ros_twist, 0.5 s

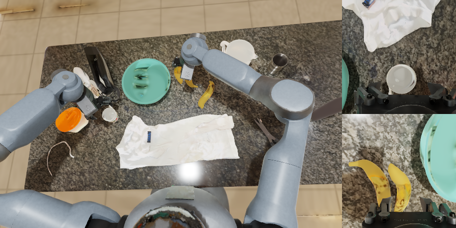R 657 14 91, 30 23 -93, 16 95 28, 53. L 426 363 125, 0 0 -100, -64 77 0, 88. Camera 156 -35 1020, 27 9 -96, 1 -100 -10

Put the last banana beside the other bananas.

right_twist: {linear: {x: -0.160, y: -0.166, z: 0.089}, angular: {x: -0.35, y: 0.14, z: -0.71}}
right_gripper: {position: 0.053}
left_twist: {linear: {x: 0.000, y: 0.000, z: 0.000}, angular: {x: 0.00, y: 0.00, z: 0.00}}
left_gripper: {position: 0.089}
